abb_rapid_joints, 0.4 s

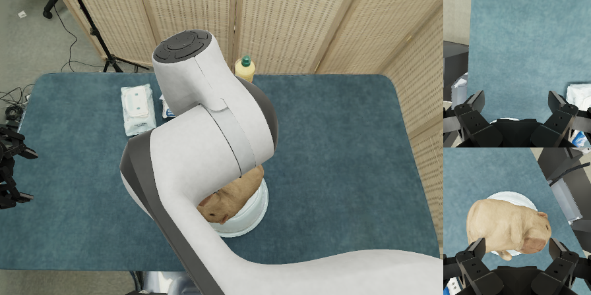R joints 41 -5 -8 -120 -5 102 104, 403 -12 307, -15 -17 -97, -90 43 6, 85. L joints 9 -29 13 -142 2 113 -128, 362 394 318, 0 -8 -100, 97 23 -2, 85. Camera 243 -10 852, 37 1 -93, 6 -100 1
T_ROB_R: MoveAbsJ [40.7,-5.1,-8.0,-120.1,-4.6,102.2,104.3], vmax, fine, tool0;
T_ROB_R: g_MoveTo 85.0;
T_ROB_L: MoveAbsJ [9.1,-28.8,13.2,-142.3,2.3,112.6,-128.4], vmax, fine, tool0;
T_ROB_L: g_MoveTo 85.0;

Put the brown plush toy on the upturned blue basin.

Stop;
